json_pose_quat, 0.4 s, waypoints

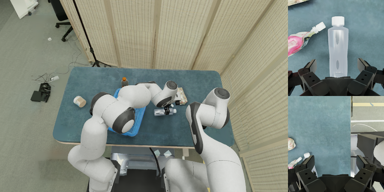R 308 -332 295, 0 0 -100, -100 -1 0, 85. L 464 -144 88, 0 0 -100, -98 -19 0, 85. Camera -88 -5 1255, 48 2 -88, 8 -100 2
{"right": {"position": [0.308, -0.332, 0.295], "rotation": [0.002, 0.710, -0.704, 0.000], "gripper": 0.085}, "left": {"position": [0.464, -0.144, 0.088], "rotation": [0.001, 0.772, -0.635, 0.000], "gripper": 0.085}}

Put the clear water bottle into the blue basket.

{"right": {"rotation": [0.003, 0.710, -0.705, -0.001]}, "left": {"position": [0.460, -0.147, 0.027], "rotation": [0.001, 0.775, -0.632, 0.001]}}
